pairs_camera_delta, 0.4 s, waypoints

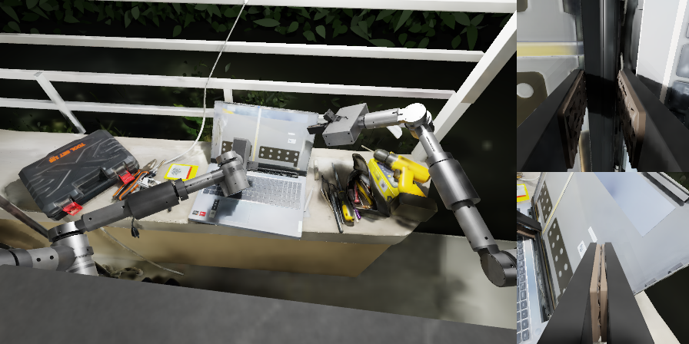R 180 -141 820, -70 1 72, 54 -65 53, 0. L -48 -24 900, 10 3 99, -15 99 -2, 19. Base. Head 7 51. Camera 722, 0 -62 -78

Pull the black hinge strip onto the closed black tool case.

R: position x=+0 y=-1 z=+0 rotation rx=-0.4 ry=+0.1 rz=-0.3 | L: position x=-1 y=+1 z=-6 rotation rx=+0.0 ry=+0.0 rz=+0.1 grip=-6 | base forward=+0 left=+0 turn_left=+0.0 | head pan=-0.1 tilt=-0.1
